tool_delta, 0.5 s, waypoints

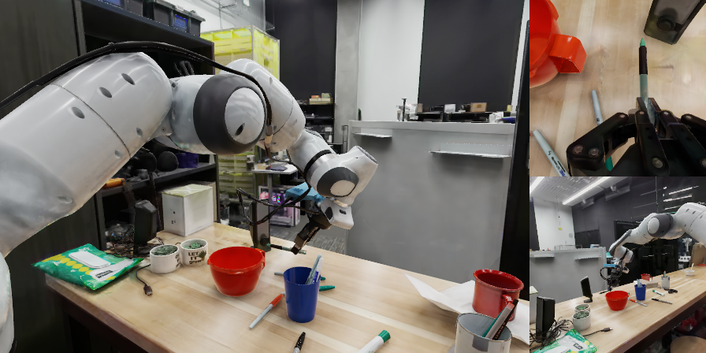R 90 381 870, -47 84 27, 50 1 86, 10. Camera 437, 0 19 98, 100 0 0

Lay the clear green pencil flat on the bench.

R482499529500500500491
